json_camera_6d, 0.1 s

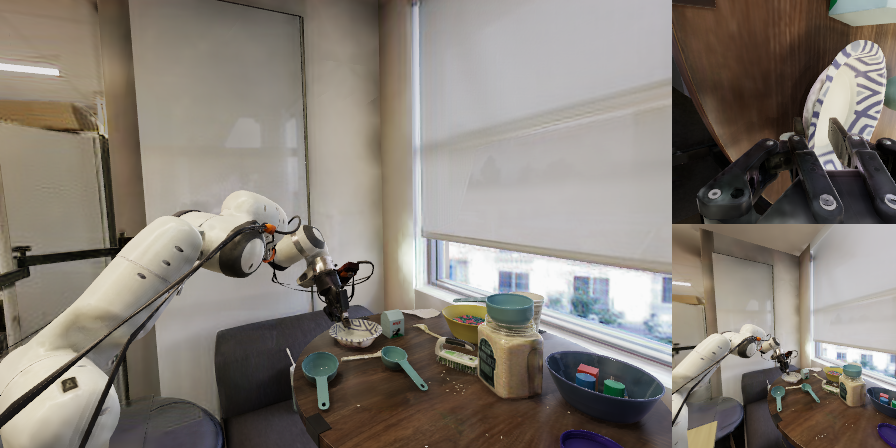R 25 301 975, 36 79 -50, 38 -61 -70, 28. Camera 407, -2 -100 -8
{"arm": {"position": [0.025, 0.301, 0.975], "rotation": [0.855, -0.060, 0.515, 0.377, -0.612, -0.696], "gripper": 0.028}}

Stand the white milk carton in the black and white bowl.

{"arm": {"position": [0.019, 0.287, 0.984], "rotation": [0.855, -0.058, 0.516, 0.379, -0.611, -0.696], "gripper": 0.028}}
